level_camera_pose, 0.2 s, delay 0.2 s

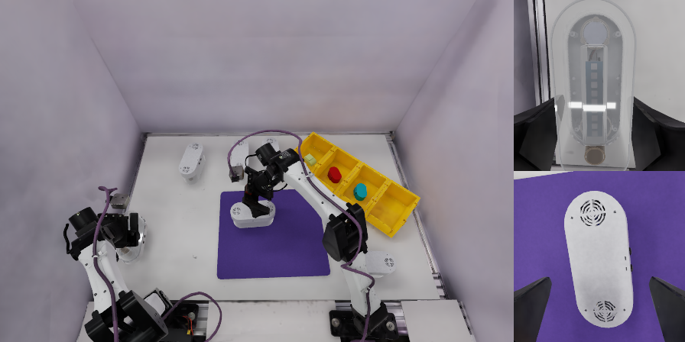R -17 854 429, -60 79 -12, 3 17 99, 94. L -430 863 317, -4 81 59, 100 4 2, 61. Camera 989, -1 84 55, 100 1 0
R496713357440579488503517599094 L393716329496581559600504502061

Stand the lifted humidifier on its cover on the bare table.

R495715356451587495493502600095 L396724327503583555600499497021
